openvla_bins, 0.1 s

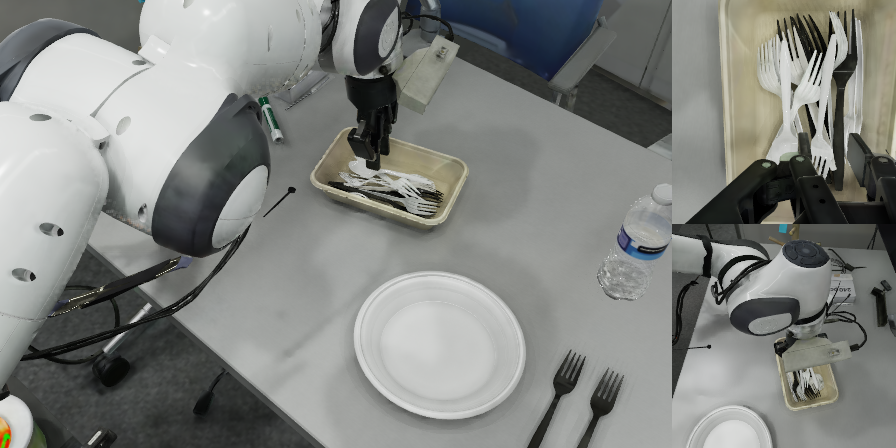R 64 -105 1099, 10 68 73, -42 69 -59, 33. Camera 841, 0 -66 -75

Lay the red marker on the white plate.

116 127 125 129 125 127 96
